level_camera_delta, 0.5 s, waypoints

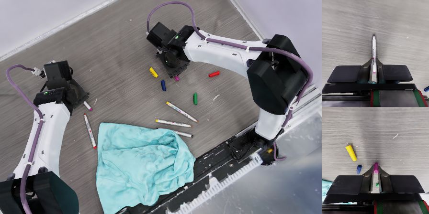R 52 737 268, -9 98 16, 84 -1 55, 13. L -293 735 174, -29 90 34, 74 -1 67, 10. Camera 752, 0 98 19, 100 0 0

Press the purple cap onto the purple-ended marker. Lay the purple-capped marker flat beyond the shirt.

R499433497500501505488 L502429495500502501490
